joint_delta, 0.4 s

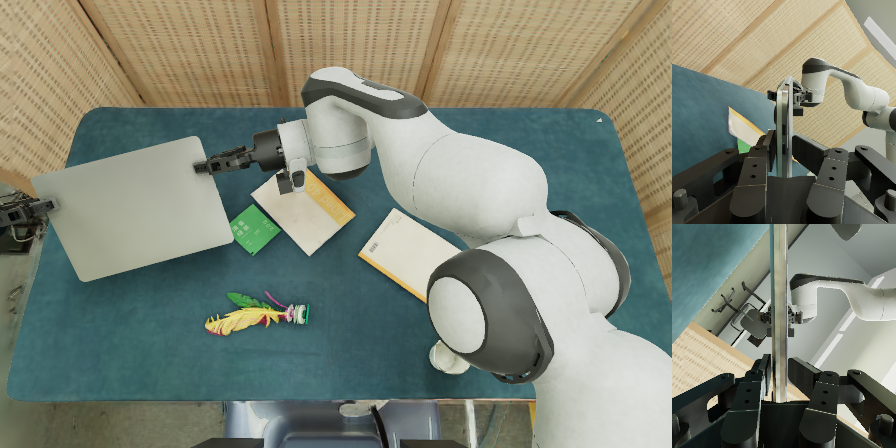R joints 4 55 26 -83 77 108 53, 580 250 209, -27 96 -1, -61 -17 77, 19. L joints 68 51 -21 -88 -52 76 41, 509 508 197, 29 -96 0, -61 -18 77, 18. Camera 211 0 851, 37 0 -93, 1 -100 1

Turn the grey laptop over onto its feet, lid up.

R587583483644461538697482 L509535545588508488350482
